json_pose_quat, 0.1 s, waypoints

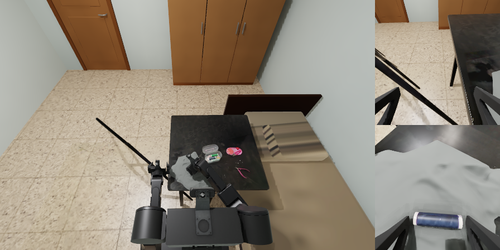R 432 15 32, 36 38 -85, 71 -70 -1, 74. L 441 241 70, 93 2 -38, 2 -100 -2, 99. Camera -98 65 1167, 63 -2 -78, -2 -100 1
{"right": {"position": [0.432, 0.015, 0.032], "rotation": [0.109, -0.889, -0.370, -0.247], "gripper": 0.074}, "left": {"position": [0.441, 0.241, 0.070], "rotation": [0.014, -0.830, 0.000, -0.558], "gripper": 0.099}}

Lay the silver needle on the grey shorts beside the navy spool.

{"right": {"position": [0.433, 0.017, 0.035], "rotation": [0.104, -0.888, -0.371, -0.252], "gripper": 0.075}}
